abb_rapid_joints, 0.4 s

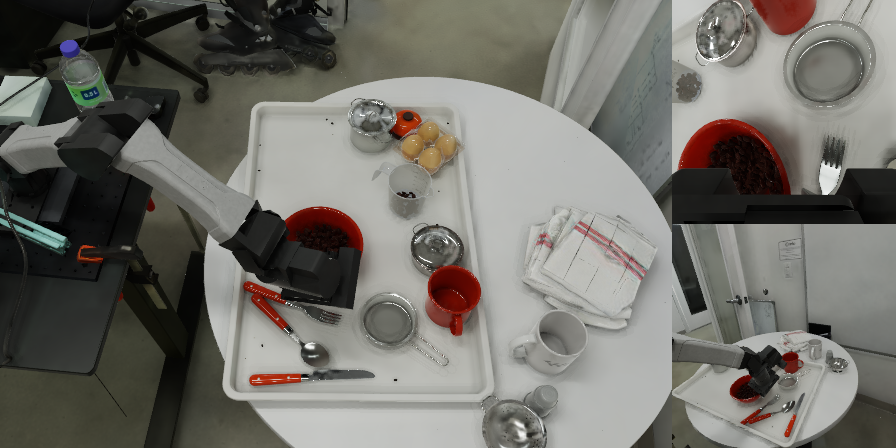R joints -20 148 113 -34 -25 -6, 513 -111 55, 45 29 -85, -7 -93 -35, 34. Camera 599 -579 1030, -5 52 -85, 100 9 0
MoveAbsJ [-19.6,148.3,113.1,-34.1,-24.9,-6.0], vmax, fine, tool0;
g_MoveTo 34.2;

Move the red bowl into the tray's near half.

MoveAbsJ [-19.7,148.1,113.2,-34.0,-24.3,-5.8], vmax, fine, tool0;
g_MoveTo 34.1;
